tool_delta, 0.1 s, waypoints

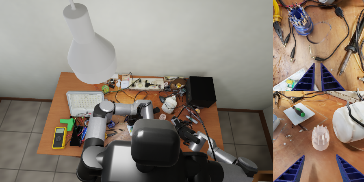R 238 1195 327, -50 60 63, 78 0 62, 66. L -75 1184 346, -55 83 6, 12 1 99, 13. Camera 1246, 0 90 44, 100 0 0

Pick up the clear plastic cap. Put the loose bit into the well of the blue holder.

R500499500500498500501 L495491510505501494499
